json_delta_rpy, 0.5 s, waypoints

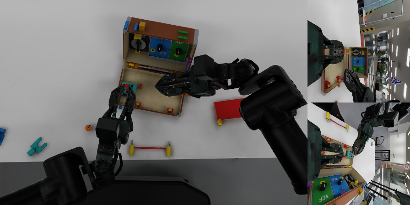R 483 -26 84, 0 82 -58, 100 0 0, 0. L 476 71 80, 91 -15 -38, -16 -99 0, 11. Camera 303 -1 843, 17 -1 -98, 2 -100 2

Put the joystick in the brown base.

{"right": {"position": {"x": 0.1, "y": 0.2, "z": 0.3}, "rotation": {"roll": 0.0, "pitch": 0.0, "yaw": -0.1}}, "left": {"position": {"x": -1.9, "y": -1.2, "z": -6.0}, "rotation": {"roll": 0.0, "pitch": 0.2, "yaw": -0.1}, "grip": 0.00}}
